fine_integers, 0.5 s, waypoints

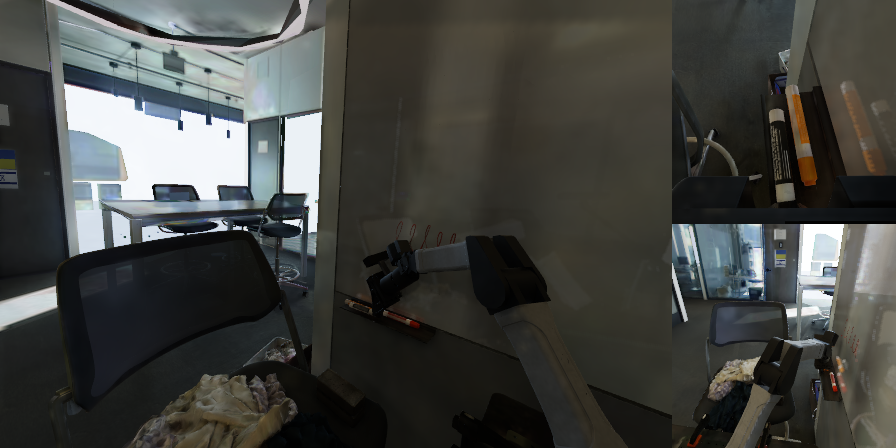R 510 -291 144, 72 -14 -68, -13 -99 6, 15. Camera 119 418 537, 62 -77 -15, -77 -63 5
51027,-29135,14441,27798,-1464,11990,1496

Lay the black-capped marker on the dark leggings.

51256,-28407,17258,27472,-1232,12453,0
